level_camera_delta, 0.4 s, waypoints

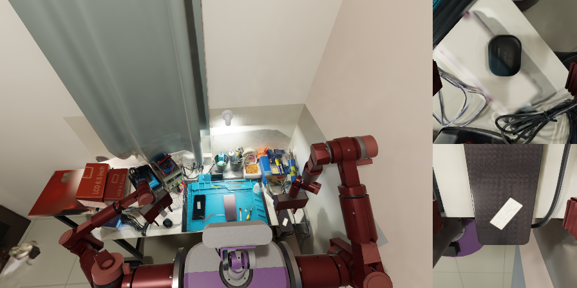R 363 1092 459, 1 100 -10, 100 0 9, 87. L -325 1060 429, 11 99 -9, -63 0 -78, 91. Camera 1159, -2 74 68, 100 3 0

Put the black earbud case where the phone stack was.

done
